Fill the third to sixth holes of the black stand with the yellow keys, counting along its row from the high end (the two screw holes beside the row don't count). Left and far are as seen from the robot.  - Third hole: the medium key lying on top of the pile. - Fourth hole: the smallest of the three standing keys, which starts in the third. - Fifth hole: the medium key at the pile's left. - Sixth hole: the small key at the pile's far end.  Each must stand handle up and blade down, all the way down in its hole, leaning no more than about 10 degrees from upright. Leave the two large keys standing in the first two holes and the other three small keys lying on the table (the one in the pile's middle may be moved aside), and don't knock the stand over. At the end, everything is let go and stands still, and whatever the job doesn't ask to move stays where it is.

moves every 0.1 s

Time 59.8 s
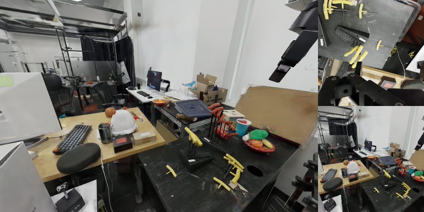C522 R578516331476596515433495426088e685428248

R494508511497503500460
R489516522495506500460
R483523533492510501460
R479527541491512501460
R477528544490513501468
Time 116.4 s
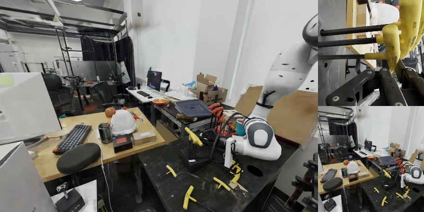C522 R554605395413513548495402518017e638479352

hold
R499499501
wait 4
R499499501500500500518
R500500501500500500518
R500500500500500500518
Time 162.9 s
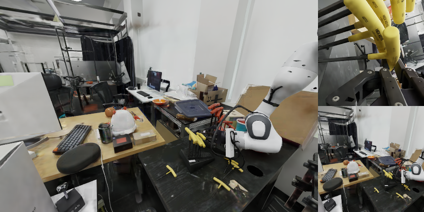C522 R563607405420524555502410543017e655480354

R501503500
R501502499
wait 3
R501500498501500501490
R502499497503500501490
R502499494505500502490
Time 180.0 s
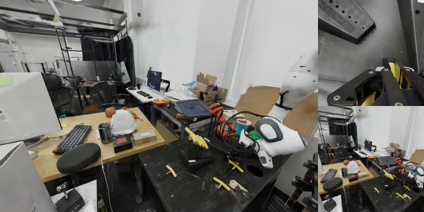C522 R603640394444570543560499580013e662483355

R492493504504505505490
R488482500506504507490
R485473495507501508490
R481470486507492506490
R479470480506485504490
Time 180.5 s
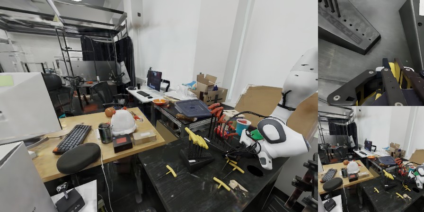C522 R599635391439565546560500580013e662481354

R476474474505479503490
R473477471504476502490
R471482467503474501490e489486497
R470487465502474500490e484487497
R468490463501473499490
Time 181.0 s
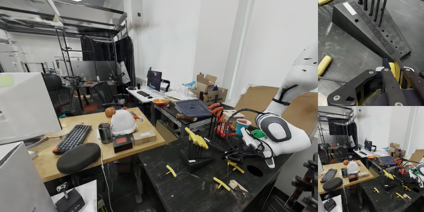C522 R589629380427562529534495594013e659476353

R467492461501473499490
R466493461501473498490
R466494460501473498490
R476496472500481499490
R476496472500481499490
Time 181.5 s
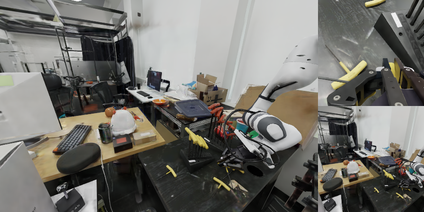C522 R578627366423564507503492600013e651473352

R475497469500480499490
R480497475500484499490
R477498472500483498490
R474498469500480498490
R478498474500483499490
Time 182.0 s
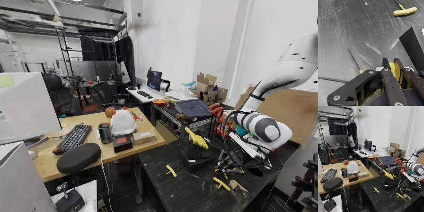C522 R572627356425565493482491598013e645473352

R475498472500482498490
R472499470500481498490e469497493
R476499476500484498490
R473500473501482497490
R472500472501480497490
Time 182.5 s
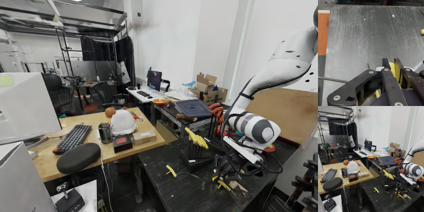C522 R563626344429567477461490592013e635472349

R476501478501484498490
R473502477501483498490
R471502474501481498490
R475502478501484498490
R472502476501483497490
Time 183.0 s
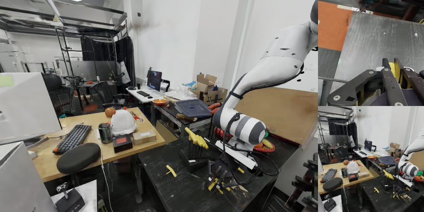C522 R554626332439570462439490578013e624471345

R469503473501481497490
R474503478501484498490
R471503476501483497490
R471504473501481497490
R477505480501484497490
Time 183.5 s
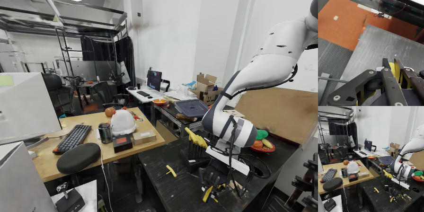C522 R544626320451572451422490562013e613471339

R474506478501482497490
R471507476500480497490
R478506483499484498490
R475508482499482497490
R474510481498480497490
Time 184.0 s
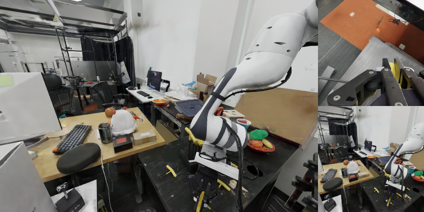C522 R535626312466575443410491543013e603472331

R472512484497477497490
R471516486496475496490
R474520494495474495490
R478523501495474495490
R486523514495474495490
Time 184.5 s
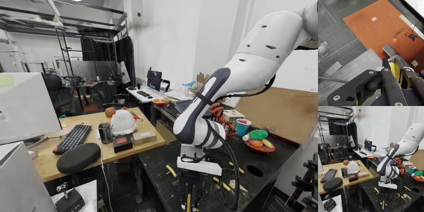C522 R526625307485574434401494515013e594476323

R493522524494474495490
R502525531495478495490
R507528532496482495490
R509528525497487496490
R508531515498492496490
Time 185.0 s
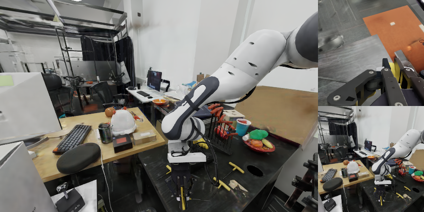C522 R525628315505571430400497490013e590490323

R506531507498495497490
R506530503498496497490
R507527503499496497490
R507524503499496497490
R508522503499497497490
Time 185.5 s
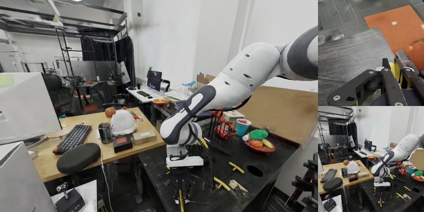C522 R524634316506571429401497489013e590498323

R508521503499497497490
R509522503499497497490
R509520503499497497490
R509518502499497497490
R510515502499497497490
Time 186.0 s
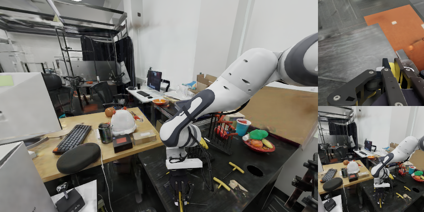C522 R524637316506570429401497489013e590501323

R510513502499497497490
R510512502499497497490
R510512502499497497490
R507511502500498498490
R503508502
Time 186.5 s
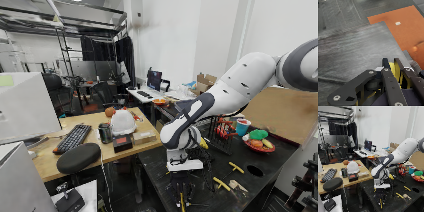C522 R526640316509570429401499486013e590504323

R500504502
R499500502
R499498501
R499497501
R500498500
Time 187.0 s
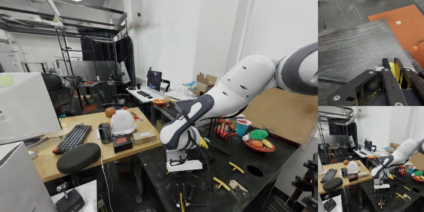C522 R526640317509570429401499486013e590505323

R501498499
R501499499
R501499499
R501499499
R502499499
R502499499
R502498500500500500522
R502498500500500500522
R502498500500500500522
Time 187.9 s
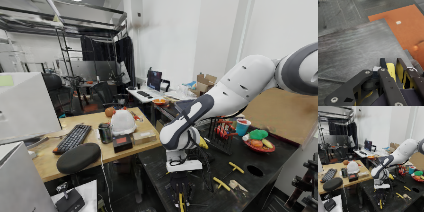C522 R526640317509570429401499486021e590505323

R501498500500500500513
R501497500500500500505
R501497500
R500495501
R500494503
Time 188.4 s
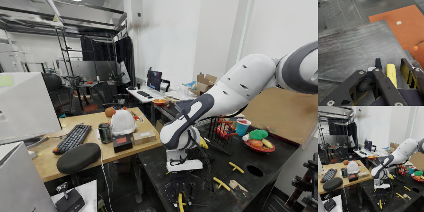C522 R526640317510570429401500486035e590505323

R499491505
R499488506
R498481508504500498500
R497475510508500497500
R495474509515500494500
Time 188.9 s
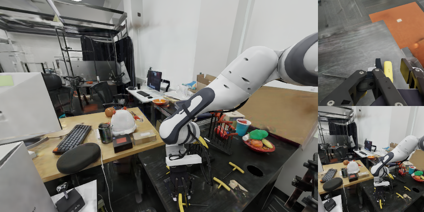C522 R525634320511573432401502486035e589499322

R493476508520501493500
R493481504524501492500
R494486502526501492500
R496490501527502493500
R497492501527502494500
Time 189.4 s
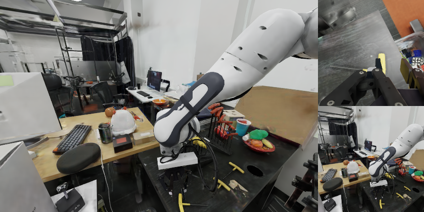C522 R521628323517588456402515491035e584484311

R499494502527502495500
R499495502527502496500
R499496502526502497500
R499497501526502498500
R499498501526502499500
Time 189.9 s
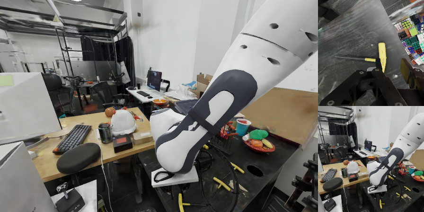C522 R520626324521597488402522500035e579476293

R499499501527502500500
R500500500527502501500
R501501499526501502500
R502503499526501503500
R502506500526500503500
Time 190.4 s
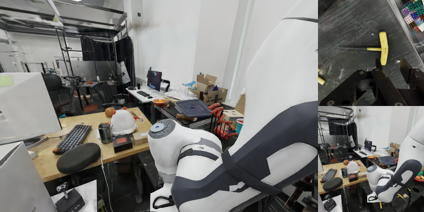C522 R521624324521596520402519511035e578475273

R502510501527499504500
R502515502527499505500
R502519503527498507500
R501522504527497507500
R498520504520496506500
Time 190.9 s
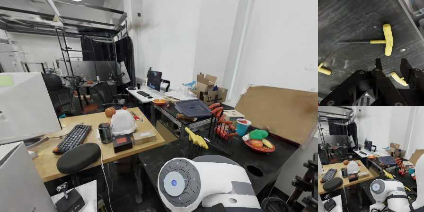C522 R525626324516586549402508518035e579483250

R496520506514495504500
R494519507509496503500e501530487
R494518509507497503500
R493518508505497502500
R493519505505496502500
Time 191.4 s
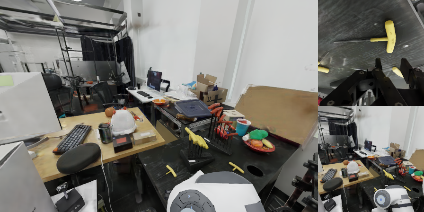C522 R526629327513580558402503519035e581490243

R492520502505496502500
R491519500504495501500
R490517498503495501500
R489515498502495500500
R489514498501496500500
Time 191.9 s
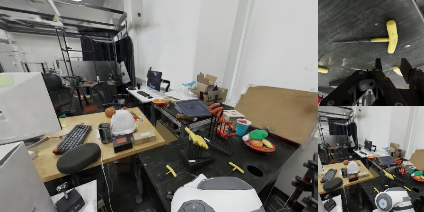C522 R527630328512578561402501518035e582493241

R489513498501496500500
R490514498501496500500
R491513498500497500500
R494511499
R497507499
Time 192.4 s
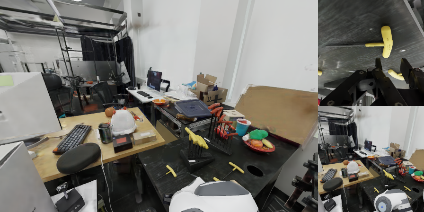C522 R524633328510577563401500515035e581497240

R499504499
hold
hold
R501499498
R501499498
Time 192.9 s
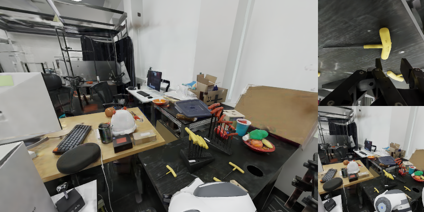C522 R524634328509577563401500515035e581498241

R502499497
R501498497
R501498497
R501497497
R502498498
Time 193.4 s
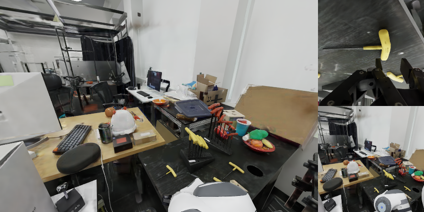C522 R523634328509578562401500515035e581498241

R503498499
R504499500
R504499500
R503499500
R502499500
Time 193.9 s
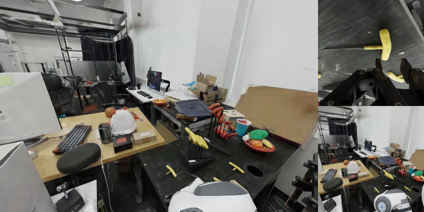C522 R524634327509578561401500515035e581497241

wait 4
R502506505
R503511508501500501500
R503515511
R501514511
R498515512
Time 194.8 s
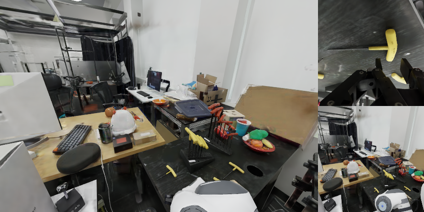C522 R526635329511578561401501516035e581498242

R496515512
R495516512501498502500
R494516512501498502500
R493517512501498502500
R492517512
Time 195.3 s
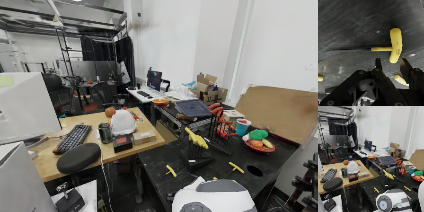C522 R528638331511579561401501517035e580499244

R492516510
R491514508
R491512507
R491510506
R492510506
